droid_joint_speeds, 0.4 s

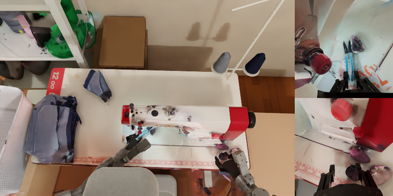R joints -62 33 33 -112 26 9 34, 259 -377 57, 71 33 -62, 42 -91 0, 44. L joints 7 28 49 -116 7 43 7, 345 13 23, 70 -38 -60, -68 -60 -42, 14. Camera 78 -42 1167, 39 2 -92, 4 -100 0

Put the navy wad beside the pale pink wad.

[0.15, 0.52, -0.27, -0.06, -0.19, -0.04, 0.30, 0.38, -0.32, 0.37, 0.09, 0.05, -0.05, -0.43, -0.58, 1.00]
